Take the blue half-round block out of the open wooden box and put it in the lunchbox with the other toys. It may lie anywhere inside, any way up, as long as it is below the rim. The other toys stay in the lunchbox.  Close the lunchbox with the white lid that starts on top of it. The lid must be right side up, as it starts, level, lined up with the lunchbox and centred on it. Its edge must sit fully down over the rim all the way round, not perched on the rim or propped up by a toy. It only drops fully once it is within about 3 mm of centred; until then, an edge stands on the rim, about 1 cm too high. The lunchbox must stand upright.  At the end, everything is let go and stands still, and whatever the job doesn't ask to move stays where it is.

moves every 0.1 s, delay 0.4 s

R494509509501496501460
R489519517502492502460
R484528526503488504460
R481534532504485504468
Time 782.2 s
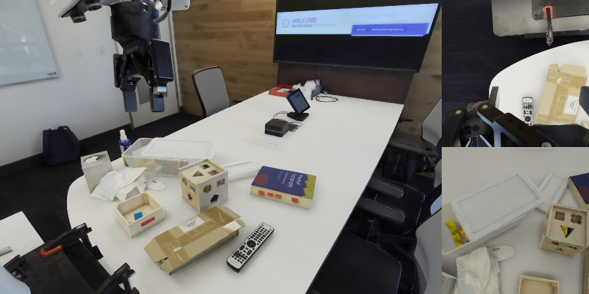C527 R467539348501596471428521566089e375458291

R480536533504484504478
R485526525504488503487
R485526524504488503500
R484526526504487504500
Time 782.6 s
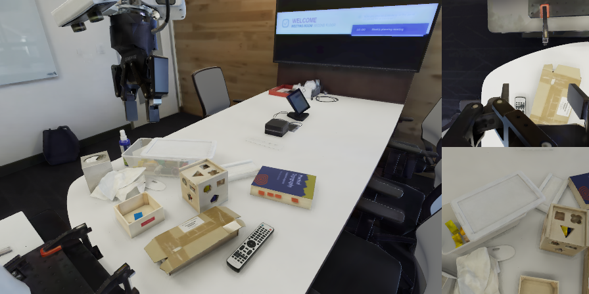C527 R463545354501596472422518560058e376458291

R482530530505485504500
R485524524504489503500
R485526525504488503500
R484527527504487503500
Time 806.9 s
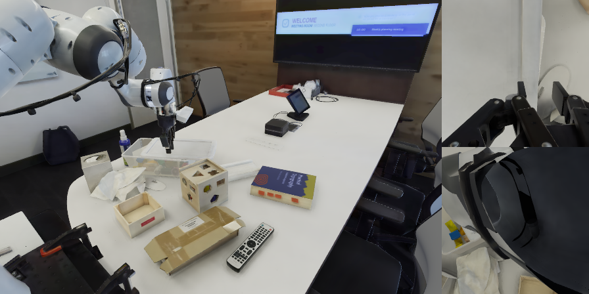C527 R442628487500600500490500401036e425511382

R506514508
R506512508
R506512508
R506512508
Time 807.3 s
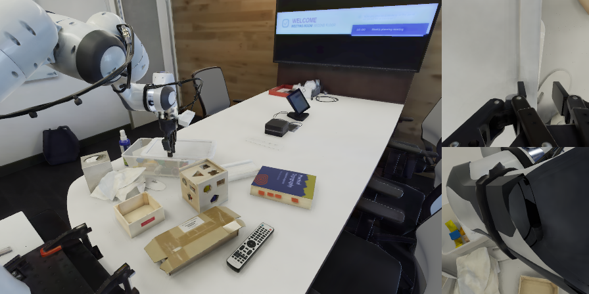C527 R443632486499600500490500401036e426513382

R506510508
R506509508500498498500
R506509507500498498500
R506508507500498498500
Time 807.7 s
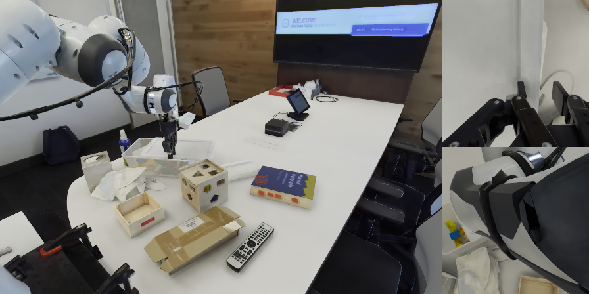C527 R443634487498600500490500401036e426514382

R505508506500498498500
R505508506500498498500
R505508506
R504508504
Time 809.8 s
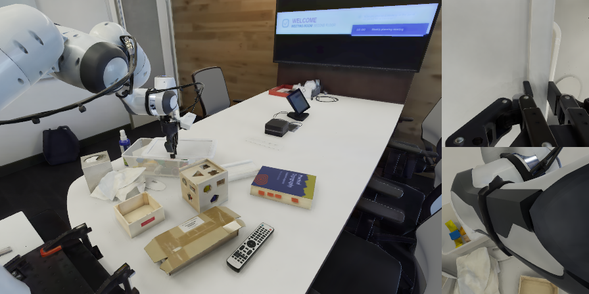C527 R445636490500600501491501400023e425518384

R500503496
R500503496
R500503496
R500503496
R500503496
R500503496
R500503496
R500503496
R500503496
R500503496
R500503496
R500498496
R500493497500500500490
R500486498
R500478499502500500490
R494472500
R488466501504501499490
R475468501504502499490
R464474499503503500490
R456480497503504500490
R454485496502504500490
R456486495502504500490
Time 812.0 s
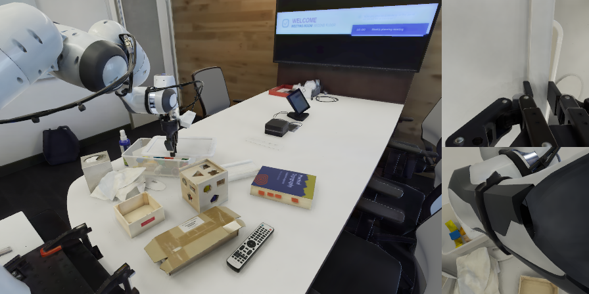C527 R443633491500600503492504400023e424516384

R462486495502504499490
R470485495502504499490
R478487494502504499490
R484489494502504499490
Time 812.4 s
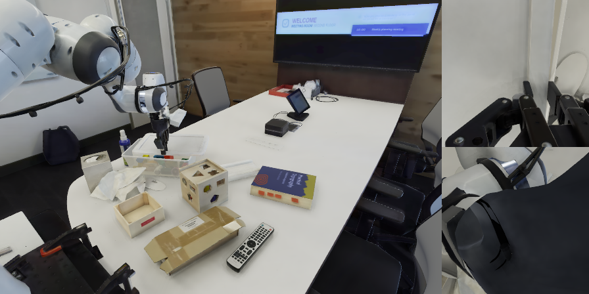C527 R432632492500600505490505401023e421513384

R488490494502504499490
R491490495502503499490
R494491496502503499490
R496492496502503499490
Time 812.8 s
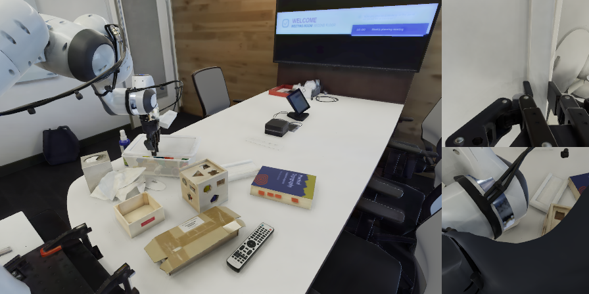C527 R423634493500600505489505401023e418512385

R497494496502503499490
R496497496
R496497496
R496497496
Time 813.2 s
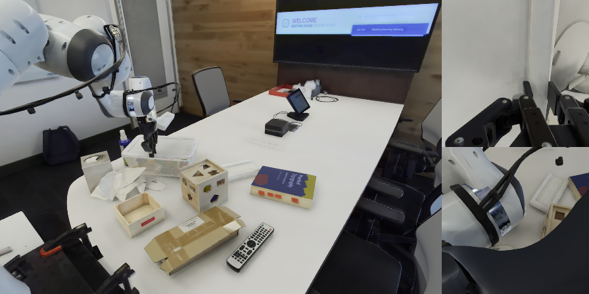C527 R420635492500600506488506401023e417512385

R496497496
R496497496
R496497496
R496497496
R496497496
R496497496
R496497496
R496495496
R496494496
R496492495
R496490495501503499490
R495490493502503499490
R494490492502504499490
R494490491502504499490
R494490491501503499490
R495490491
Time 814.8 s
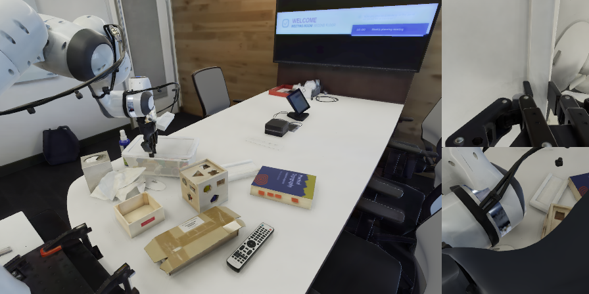C527 R420635492500600506487506401023e417512385

R496490492
R496490492
R496490492
R497490492
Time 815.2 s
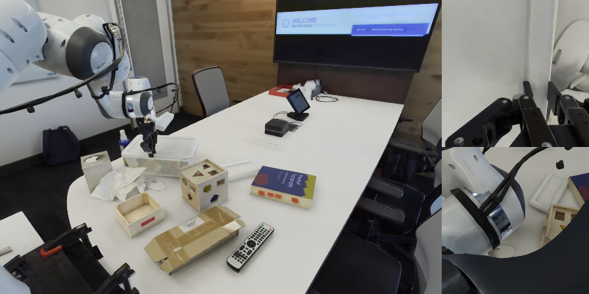C527 R420635492501600507486507401023e417511385

R498491493
R500493494
R501497496
R501500499
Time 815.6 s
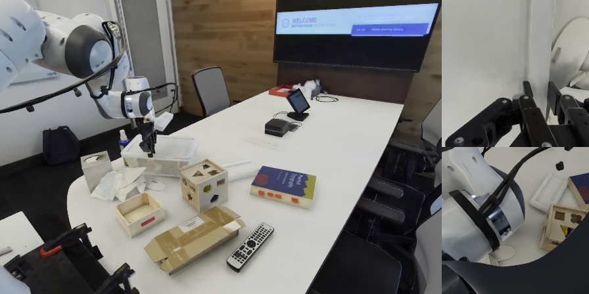C527 R419635492501600508485508401023e417510385

R500502501
R500503502
R499502502
R500502503
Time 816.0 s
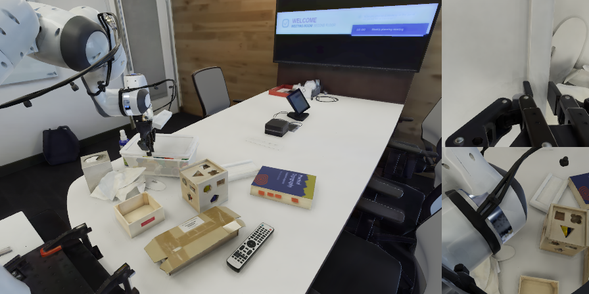C527 R419632490502600508484508402023e417507384

R500502503
R500502503
R500502503
R500502503
R500502503
R500502503
R500502503
R500501503
R499500502
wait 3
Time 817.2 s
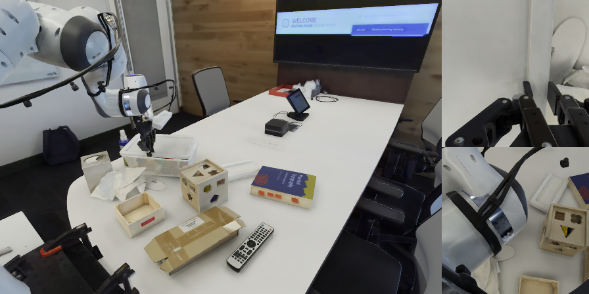C527 R419633490502600508484508402023e417507384

hold
hold
hold
hold
hold
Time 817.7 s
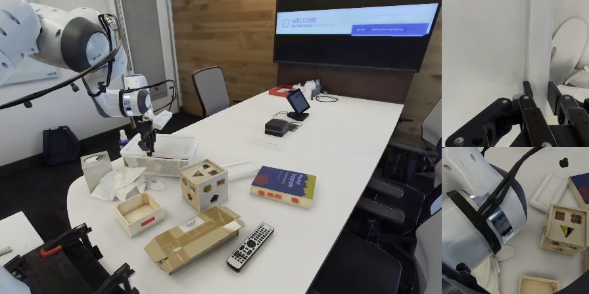C527 R419633490502600508484508402023e417507384

hold
R501501499
R501503499
R501505500
R501506500
R502507501
R502507502
R502507503
R502507503
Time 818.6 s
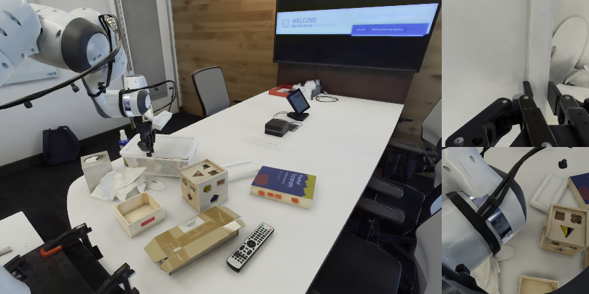C527 R419633490501600508484508402023e417508384

R502507504500499500490
R502507504
R503506505
R502504506
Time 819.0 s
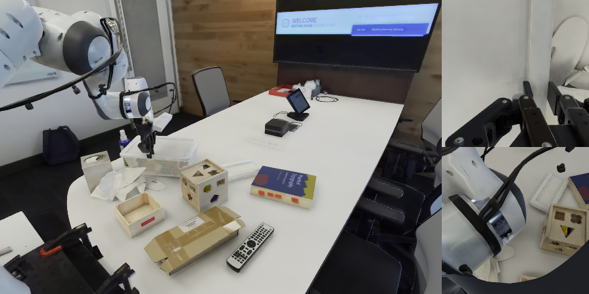C527 R419635490501600507484507402023e417509384

R502502506499499500490
R501501505498499500490
R500502503494499501490
R499502501491500501490
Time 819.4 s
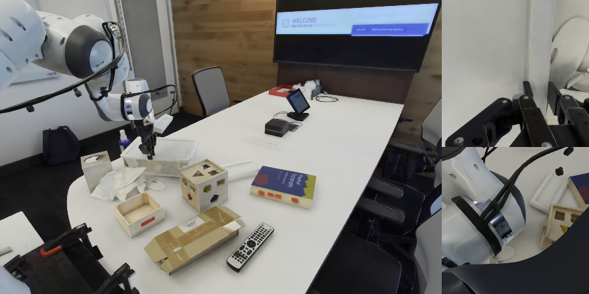C527 R419637491501600507485507401023e417511385

R499502501493500501490
R498503502495500501490
R498503501
R498503500
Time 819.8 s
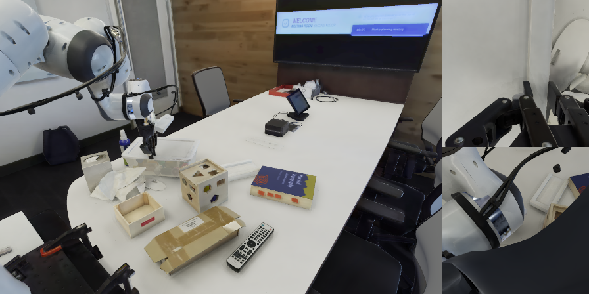C527 R420637491501600504485504401023e417513386

R498503500
R497502499
R498502499
R498502499
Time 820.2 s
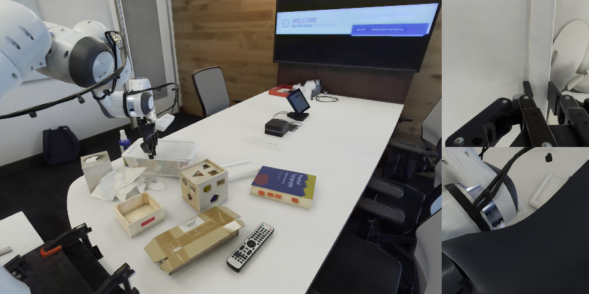C527 R420637492501600501485502401023e416515387

R498502499
R498502499
R499502499
R500501498
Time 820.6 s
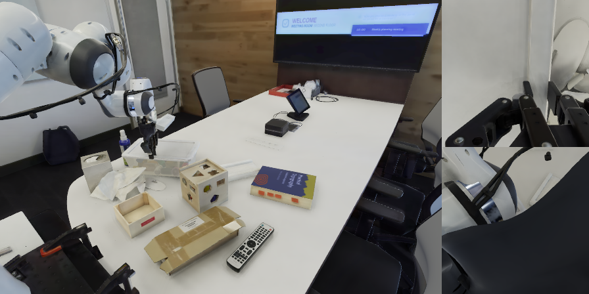C527 R420637492500600500485500401023e416516387

R500501498
R500501498
R500501498500500500514
R500501498500500500513
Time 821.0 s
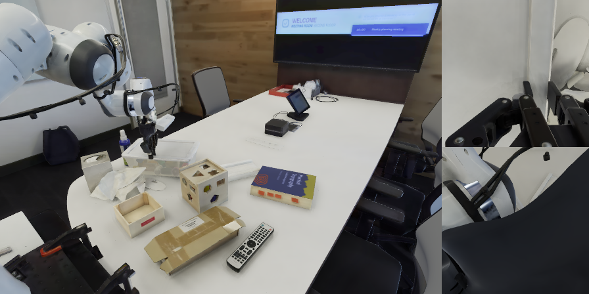C527 R419638492500600500485500401023e416517387

R500501498500500500513
R501501498500500500507
R502501499
R502501498
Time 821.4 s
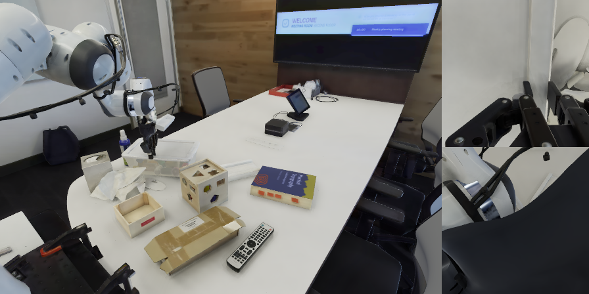C527 R419638492500600500485500401026e416517387

R502501498
R502501498
R502501498
R502501498
R502501499
R502489499
R502477499
R502458499
R501439499
R498425498
R495418496
R494436494
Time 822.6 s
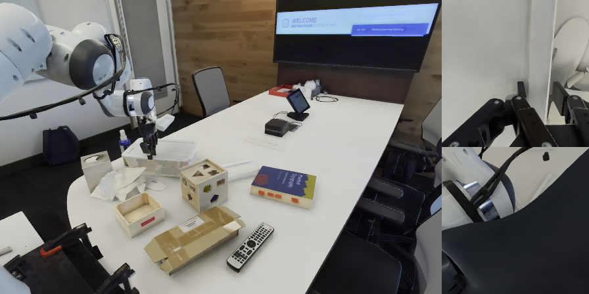C527 R419637492500600500485500401036e416516387

R494458492
R494478491
R494490492
R494492493
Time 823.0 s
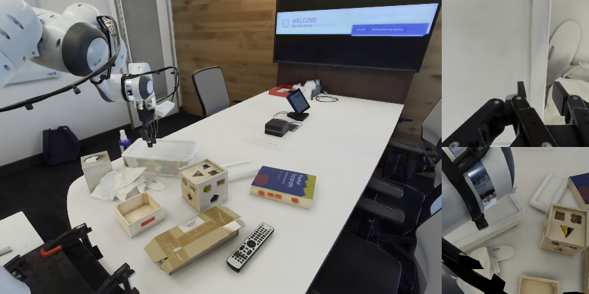C527 R421621494501600501484501401036e415509385

R496490496
R498489498
R499491499
R500495499
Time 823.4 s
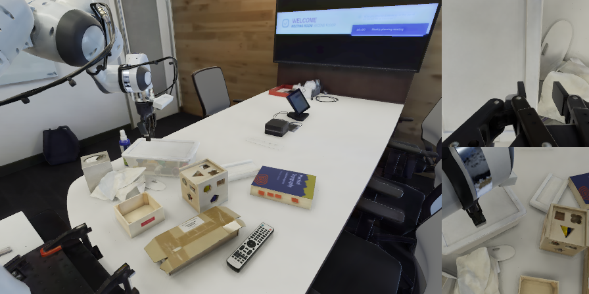C527 R420615493501600500484500401036e415504383

hold
R500502500
R500503501
R501502502
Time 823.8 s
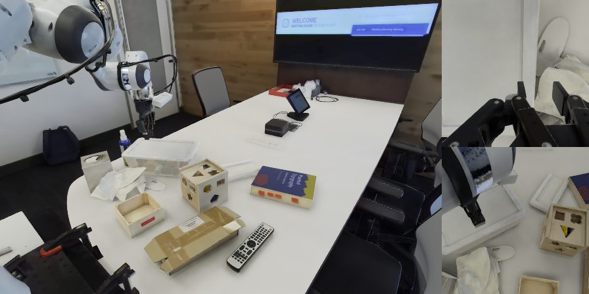C527 R419612492500600500485500401036e416502382

R501502502
R501502502
R501502502
R501502502
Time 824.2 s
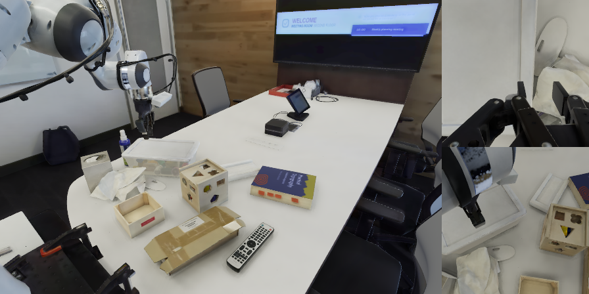C527 R419612492500600499485499401036e416501382

R500502503
R500502503
R500502503
R500502503
R500501503
R501501503
R501500503
R501500503
R500500503
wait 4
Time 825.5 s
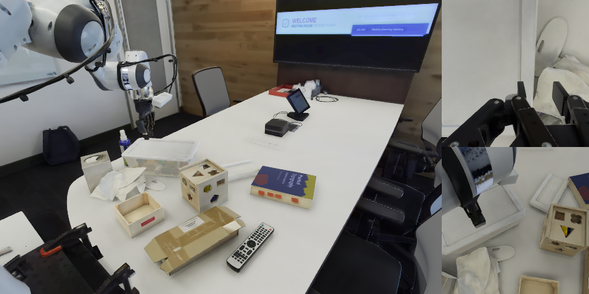C527 R419613492500600500485499401036e416502382

hold
hold
hold
hold
hold
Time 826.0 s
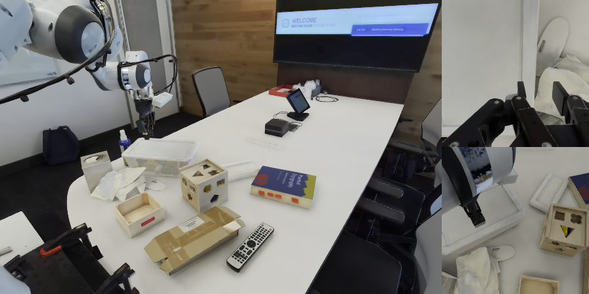C527 R419613492499600500485500401036e416502382

hold
hold
hold
hold
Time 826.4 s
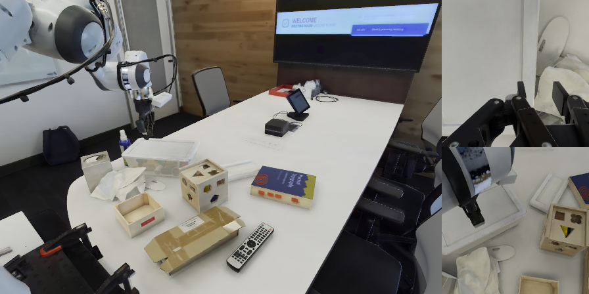C527 R419613492499600500485500401036e416502382

hold
hold
hold
hold
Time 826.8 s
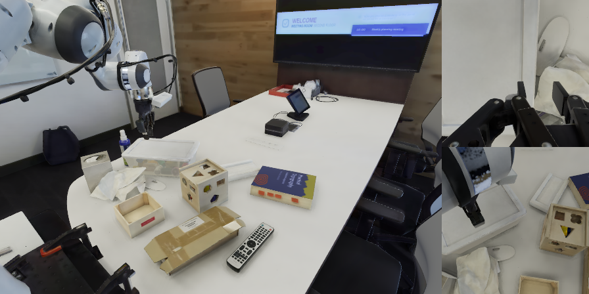C527 R419613492499600500485500401036e416502382

hold
hold
hold
hold
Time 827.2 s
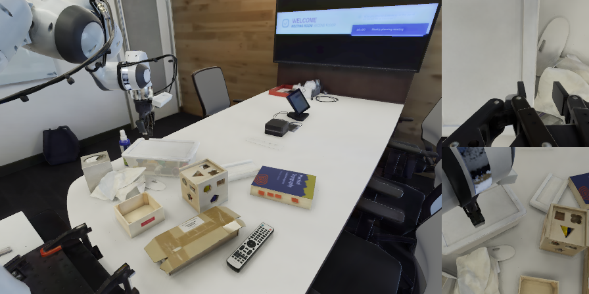C527 R419613492500600500485500401036e416502382

done
